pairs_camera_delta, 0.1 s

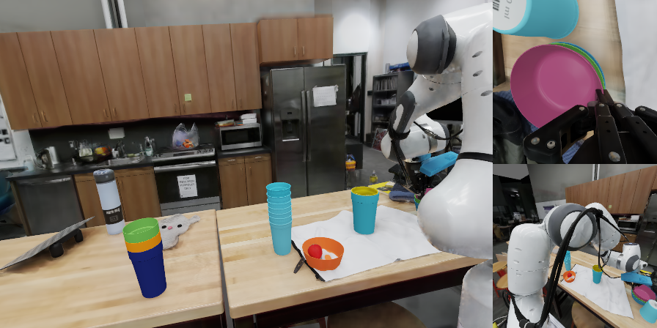R 662 125 953, 33 89 30, -90 40 -17, 3. Camera 491, -9 -97 -24

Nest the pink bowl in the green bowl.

position x=+0 y=-3 z=+0 grip=+22
